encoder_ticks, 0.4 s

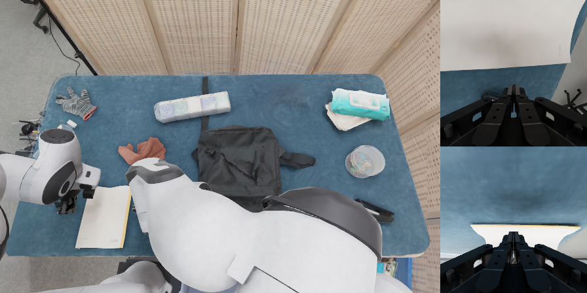R joints 56 26 9 -127 128 155 -20, 233 297 53, -5 74 -67, -100 -6 0, 1. L joints 10 6 27 -156 45 141 34, 216 513 55, -44 28 -85, -90 -20 39, 2. Camera 157 8 853, 36 4 -93, 7 -100 -1
2683,2346,2145,599,3504,3815,1822,1,2162,2119,2358,273,2555,3648,2438,2

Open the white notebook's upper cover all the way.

2684,2352,2147,604,3507,3815,1819,0,2162,2118,2359,273,2555,3648,2438,1
